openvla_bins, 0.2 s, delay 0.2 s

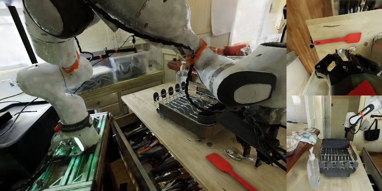R 344 198 443, 17 88 45, -33 -38 87, 32. Camera 494, -11 -90 -43

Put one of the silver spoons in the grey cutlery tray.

87 138 120 125 128 138 1
